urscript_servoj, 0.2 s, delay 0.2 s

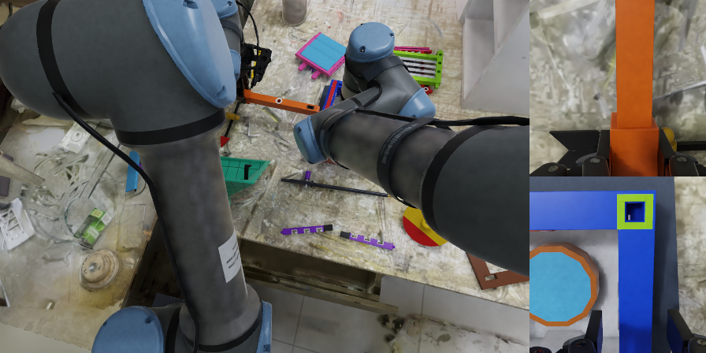R joints -53 -121 -106 -42 90 132, 544 -4 119, 0 1 -100, -100 8 0, 44. L joints -74 -129 -98 -42 90 110, 645 308 82, 0 0 -100, -100 9 0, 29. Camera 91 7 885, 36 21 -91, 23 -96 -13
servoj([-0.9164, -2.1164, -1.8583, -0.7318, 1.5731, 2.2952]) # right
rq_move(127) # right
servoj([-1.2924, -2.2579, -1.7178, -0.7306, 1.5696, 1.9204]) # left
rq_move(170) # left

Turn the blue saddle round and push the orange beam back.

servoj([-0.9162, -2.1264, -1.8582, -0.7234, 1.5728, 2.2957]) # right
rq_move(128) # right
rq_move(255) # left
